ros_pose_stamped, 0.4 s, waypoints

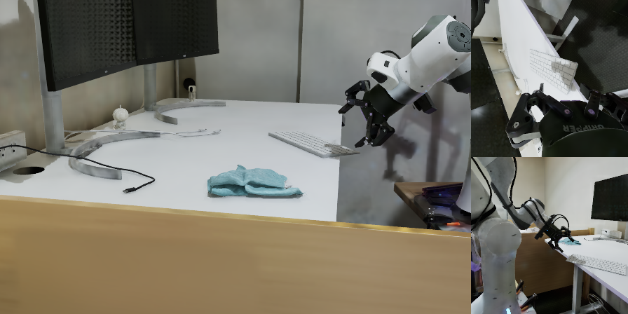R 374 37 68, 44 -61 -65, -34 56 -75, 88. Camera 665 1251 315, -1 -97 -25, -100 1 1
pose: {position: {x: 0.3739, y: 0.0372, z: 0.0675}, orientation: {x: -0.259, y: 0.872, z: -0.392, w: 0.136}}
gripper: {position: 0.0881}

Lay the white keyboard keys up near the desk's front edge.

pose: {position: {x: 0.3402, y: 0.0452, z: 0.0445}, orientation: {x: -0.255, y: 0.765, z: -0.554, w: 0.209}}
